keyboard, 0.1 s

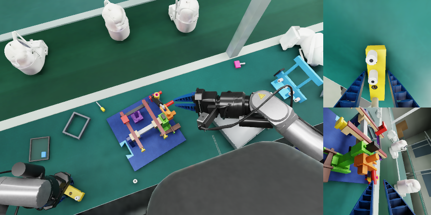R 58 744 283, -91 38 17, -28 -85 45, 19. L -344 863 -19, 0 100 -1, 44 1 90, 45. Camera 878, 0 94 33, 100 0 0

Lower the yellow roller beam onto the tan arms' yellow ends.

R> x1 L> x45
